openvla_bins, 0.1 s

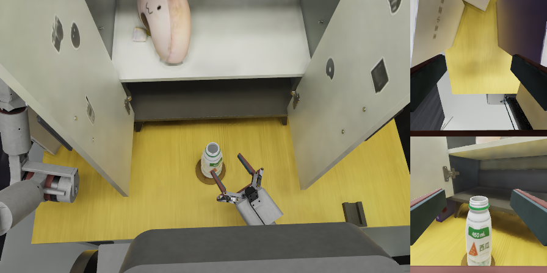R 53 70 894, -55 -78 30, 84 -50 22, 77. L -385 -77 884, 1 39 92, 100 -4 1, 78. Camera 1076, 0 -38 -93

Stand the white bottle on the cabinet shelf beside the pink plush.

132 138 143 127 129 127 254 128 128 128 128 128 128 255
